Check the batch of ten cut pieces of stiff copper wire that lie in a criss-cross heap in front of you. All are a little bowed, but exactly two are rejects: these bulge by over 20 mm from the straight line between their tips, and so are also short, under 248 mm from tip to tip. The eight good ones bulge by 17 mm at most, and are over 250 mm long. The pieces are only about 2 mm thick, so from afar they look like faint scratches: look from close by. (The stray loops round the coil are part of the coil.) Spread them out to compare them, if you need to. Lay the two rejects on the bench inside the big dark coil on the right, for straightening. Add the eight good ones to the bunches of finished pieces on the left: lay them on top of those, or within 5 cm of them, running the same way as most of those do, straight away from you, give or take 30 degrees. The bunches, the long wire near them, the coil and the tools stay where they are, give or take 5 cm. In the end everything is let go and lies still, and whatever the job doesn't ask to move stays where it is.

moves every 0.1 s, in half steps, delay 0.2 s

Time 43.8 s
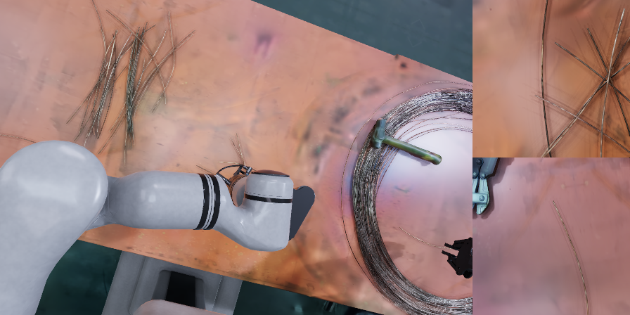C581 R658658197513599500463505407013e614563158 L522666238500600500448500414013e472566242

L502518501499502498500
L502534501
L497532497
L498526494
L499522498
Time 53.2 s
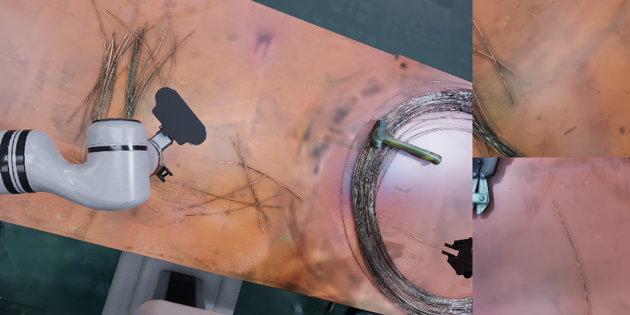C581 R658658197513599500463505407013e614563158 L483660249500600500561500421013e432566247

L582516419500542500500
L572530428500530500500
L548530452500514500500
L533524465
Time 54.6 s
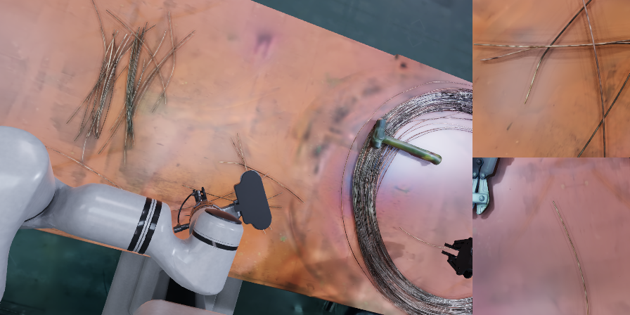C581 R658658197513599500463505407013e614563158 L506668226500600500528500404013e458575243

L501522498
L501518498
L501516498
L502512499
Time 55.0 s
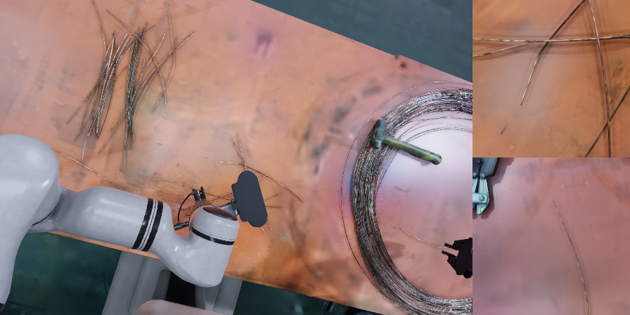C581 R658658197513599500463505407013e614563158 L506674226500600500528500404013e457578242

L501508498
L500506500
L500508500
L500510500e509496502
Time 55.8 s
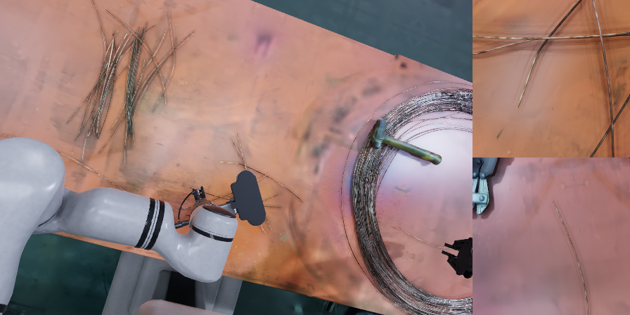C581 R658658197513599500463505407013e614563158 L506676226500600500528500404011e458578241

L498500501
hold
hold
hold
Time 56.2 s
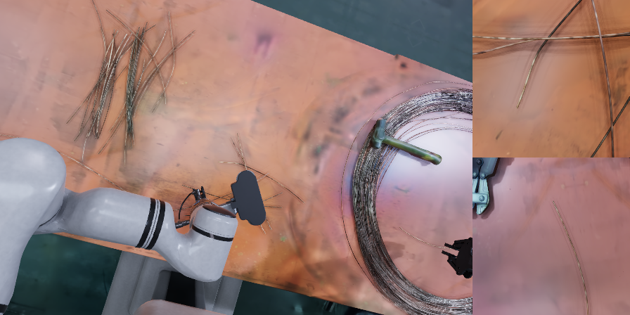C581 R658658197513599500463505407013e614563158 L506677226500600500528500404002e458579241

L500488500
L500476500
L501454502
L499438502
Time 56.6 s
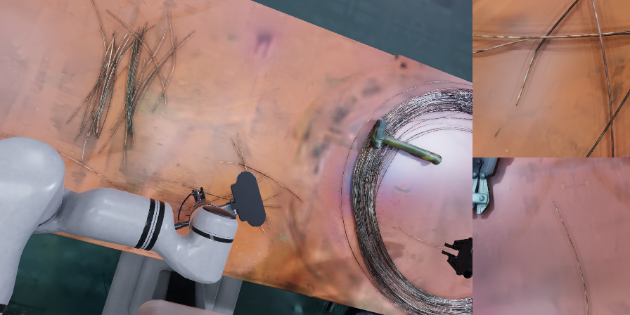C581 R658658197513599500463505407013e614563158 L506675226500600500528500404002e458578242

L500462506
L498490507
hold
hold
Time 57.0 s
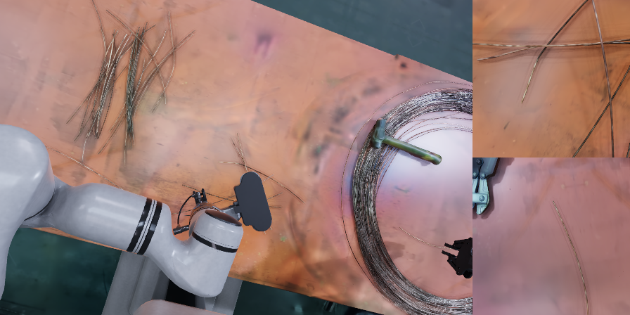C581 R658658197513599500463505407013e614563158 L506667226500600500528500404002e457574244

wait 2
L479498521500490500500
L458496542500480500500
L430496573501466502500
L413494591500456500500
L401494601500452500500
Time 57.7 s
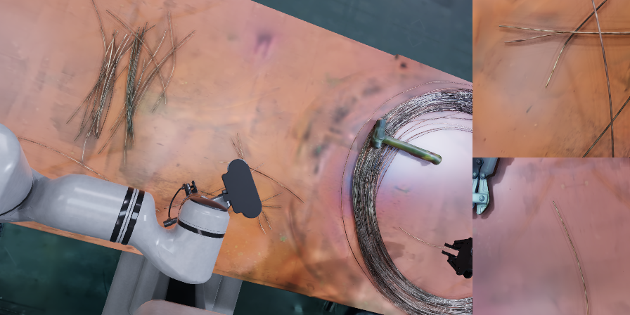C581 R658658197513599500463505407013e614563158 L500666232500600500537500407002e451573246

L399494600500450500500
L397494602502450501500
L397494600502452501500e423490481
L398494598500452500500e435494480
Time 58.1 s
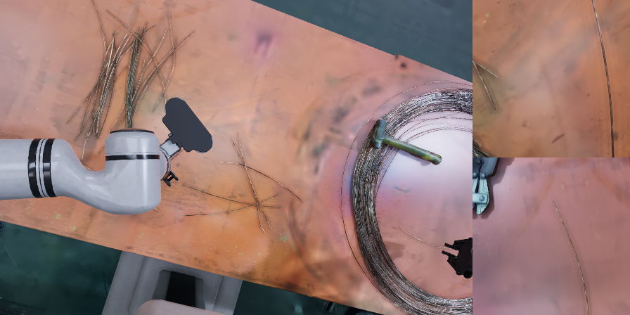C581 R658658197513599500463505407013e614563158 L481665251500600500566500425002e431569246

L394496593498450501500
L401500593500448500500
L408506591502450499500
L438528558500468500500
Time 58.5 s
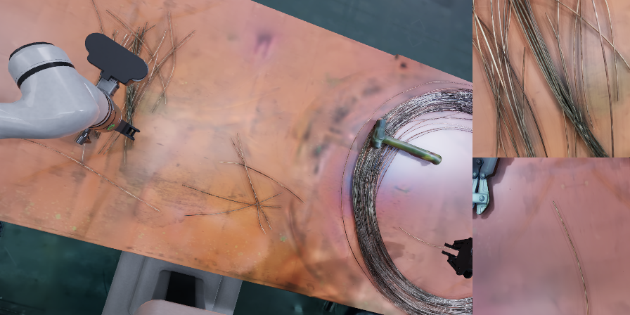C581 R658658197513599500463505407013e614563158 L460664272500600500588500453002e420567244

L469546530500486500500
L496544507
L502532501
L504518499499500498514
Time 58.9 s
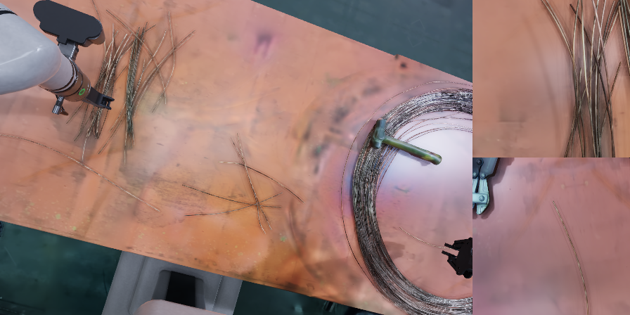C581 R658658197513599500463505407013e614563158 L448670284499600500596501471002e420568243

L502506499500500500513
L500502500500500500509
hold
hold
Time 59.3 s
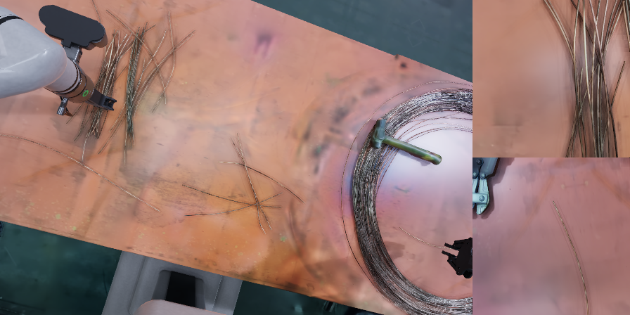C581 R658658197513599500463505407013e614563158 L448673284500600500596500471012e422570243

hold
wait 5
L500476500
L500452500
L517432488500512500500
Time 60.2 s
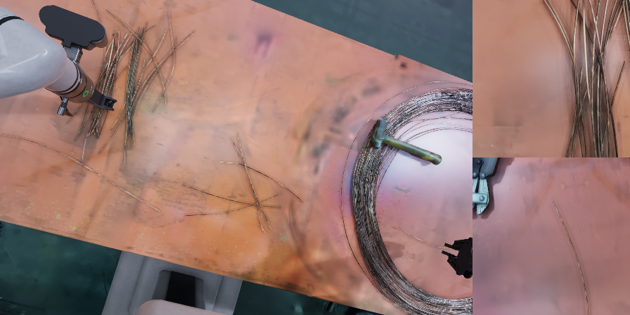C581 R658658197513599500463505407013e614563158 L449672283500600500596500471013e421569243

L536420474502524499500
L564448456501542498500
L574482442502554499500
L589500429501558498500
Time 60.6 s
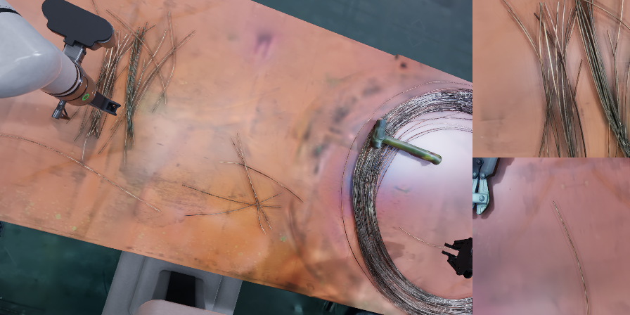C581 R658658197513599500463505407013e614563158 L455660279501600500591499458013e418564244

L596502429501560498500
L597504429501560498500e549526510
L599502428503560497500e559528509
L599504426501560498500
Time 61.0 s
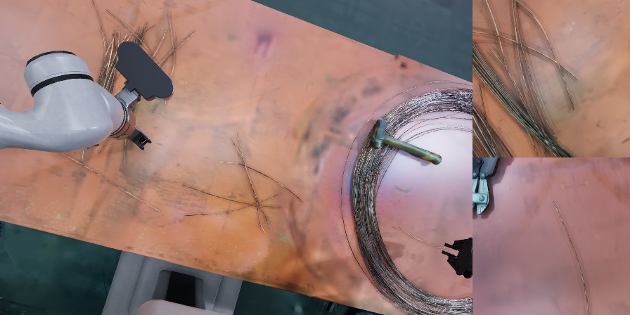C581 R658658197513599500463505407013e614563158 L473659265503600501566499425013e424565246

L599502426501562498500
L601502426501562498500
L600502424501560498500
L599504426501560498500
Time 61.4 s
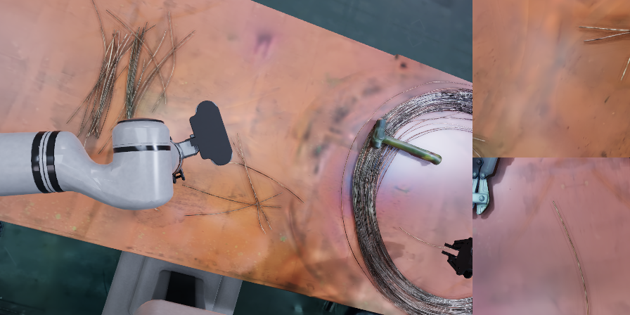C581 R658658197513599500463505407013e614563158 L493660250505600500527499404013e438569247

L597506427501560498500
L587516434501544498500e584522474
L576528441499532498500e574526467
L552530457500516500500
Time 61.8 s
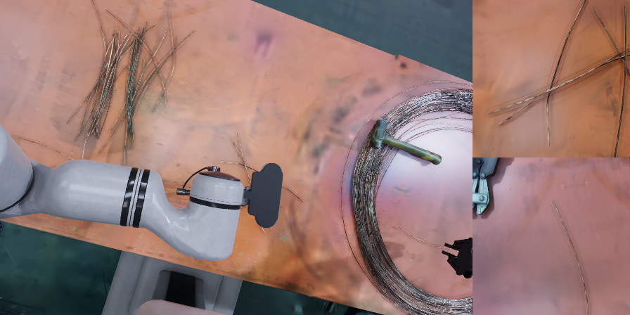C581 R658658197513599500463505407013e614563158 L513661236506600499485500401013e456570246

L536524468
L516514485
L505504494
hold
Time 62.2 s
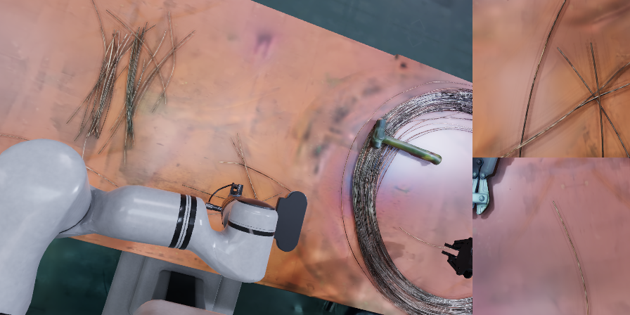C581 R658658197513599500463505407013e614563158 L522667228506600498475500403013e466574241

hold
L501512504
L502524506
L502528501
L503528497
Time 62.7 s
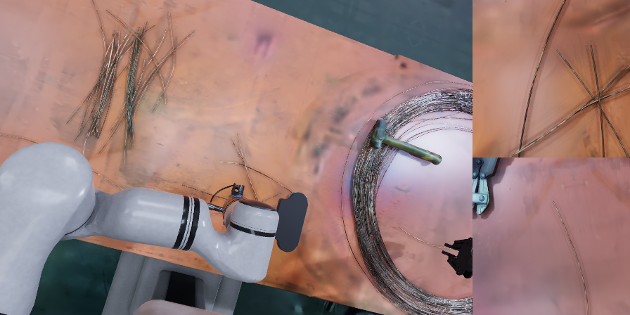C581 R658658197513599500463505407013e614563158 L523668228507600499475500403013e467575240

L501522496
L501518496e502496501
L502514499e503490503
L504508501
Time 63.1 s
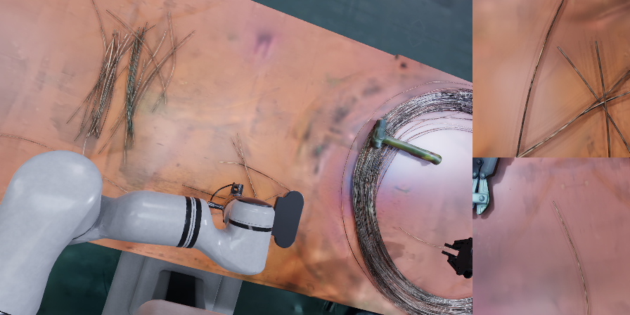C581 R658658197513599500463505407013e614563158 L523674228506600499475500403013e468577238

L501506502
L500506500
L500508500
L499510498
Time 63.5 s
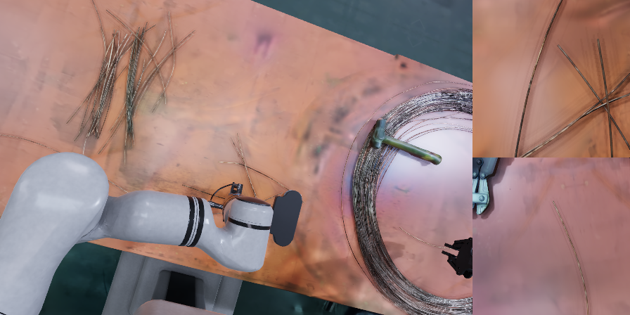C581 R658658197513599500463505407013e614563158 L524676228507600499475500403013e469577238

L499506498e504490505
L500504500e502490506
L500504500499500498489
L497504497498500501489
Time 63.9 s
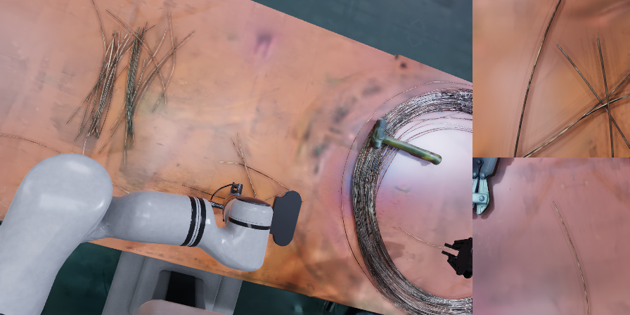C581 R658658197513599500463505407013e614563158 L524676228507600499475500403012e469576238

hold
hold
hold
hold
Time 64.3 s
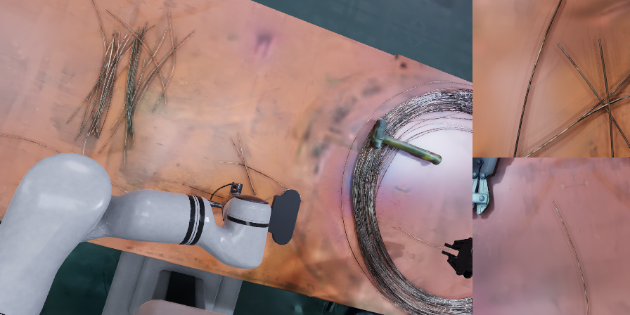C581 R658658197513599500463505407013e614563158 L524677228507600498475500403002e469576239

L500488500
L500476500
L501454502
L499438504
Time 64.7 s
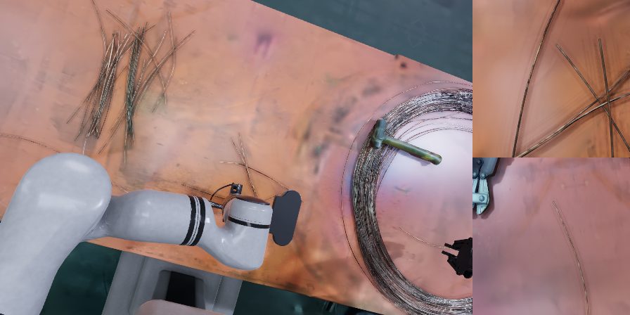C581 R658658197513599500463505407013e614563158 L524675228506600498475499403002e469575239

L500460506e499468517
L498488507e498482509
hold
hold
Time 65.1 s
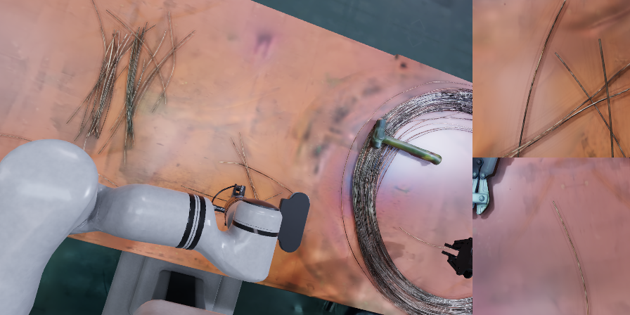C581 R658658197513599500463505407013e614563158 L523667228506600498475499403002e469570242

hold
L483498520499488498500
L464498538499476498500
L431500569500458500500
L415498584501446502500
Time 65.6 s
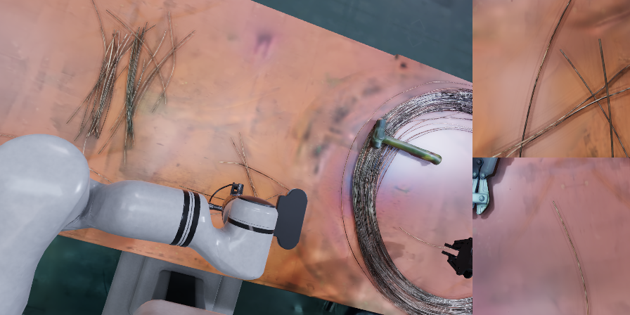C581 R658658197513599500463505407013e614563158 L522666230507600498481499402002e465570243

L404496596502442501500
L405496594502442499500
L401498595500442500500
L403496592500442500500
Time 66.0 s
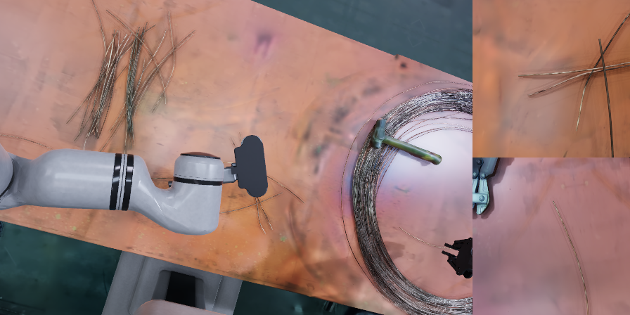C581 R658658197513599500463505407013e614563158 L505666246508600501518499402002e449569248

L402496590499440502500
L402496590499440502500e438502488
L404496590500442500500e445504485
L398502583499442502500
